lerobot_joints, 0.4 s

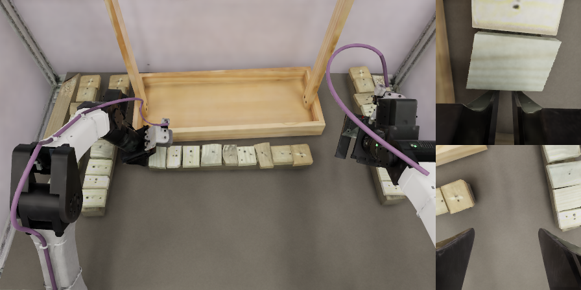R joints 0 81 68 -36 8 11, 370 -320 183, 63 -13 -77, -23 -97 -3, 80. L joints -4 125 94 -52 29 78, 429 224 26, 5 -49 -87, -99 -11 1, 16. Camera -20 6 875, 51 1 -86, 1 -100 -1
{"right_j1.pos": 0.2, "right_j2.pos": 81.4, "right_j3.pos": 68.3, "right_j4.pos": -35.9, "right_j5.pos": 7.9, "right_j6.pos": 11.0, "right_grip.pos": 91, "left_j1.pos": -3.8, "left_j2.pos": 125.3, "left_j3.pos": 93.7, "left_j4.pos": -51.7, "left_j5.pos": 29.0, "left_j6.pos": 78.0, "left_grip.pos": 18}

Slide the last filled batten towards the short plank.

{"right_j1.pos": 13.1, "right_j2.pos": 98.4, "right_j3.pos": 88.2, "right_j4.pos": -58.0, "right_j5.pos": 22.8, "right_j6.pos": 47.1, "right_grip.pos": 91, "left_j1.pos": -9.3, "left_j2.pos": 124.6, "left_j3.pos": 95.4, "left_j4.pos": -50.5, "left_j5.pos": 29.3, "left_j6.pos": 72.4, "left_grip.pos": 18}
